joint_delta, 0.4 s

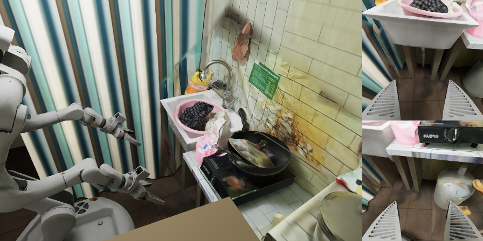R joints -79 -7 0 -124 1 -54 8, 446 -212 11, 64 12 -76, 16 -99 -2, 119. L joints 79 -4 1 -124 1 49 3, 470 223 32, 71 4 -70, 6 -100 1, 119. Base. Camera 217 -1033 1021, 33 75 -56, 91 -40 0

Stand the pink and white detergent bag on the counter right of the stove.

R453444539383523521568500 L560480527393521448540500
